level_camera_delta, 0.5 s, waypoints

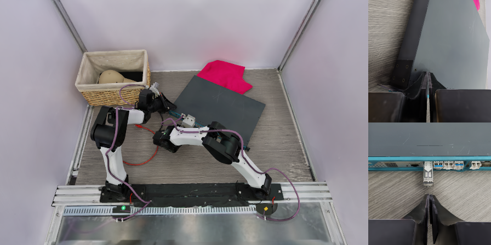R 2 921 475, 46 44 77, 86 0 -51, 0. L -79 894 619, 65 43 63, 63 -77 -13, 0. Camera 951, -2 87 50, 100 3 0

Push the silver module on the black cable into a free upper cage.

R499494500501501501500 L499506498497499501500
